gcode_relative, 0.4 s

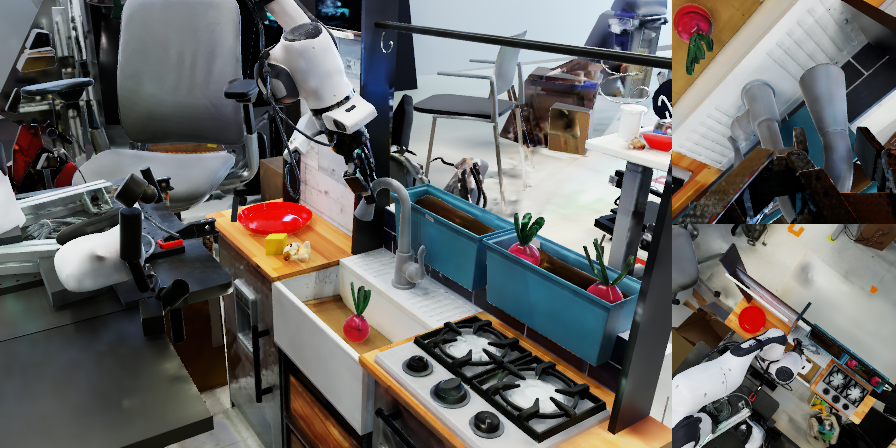R 678 -146 288, 41 -3 -91, 61 75 25, 40. Camera 48 -1166 735, 44 81 -39, 88 -48 0

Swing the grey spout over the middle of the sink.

G91 G1 X-22.1 Y-21.9 Z-0.1 A-2.3 B-2.4 C15.3 S40.4
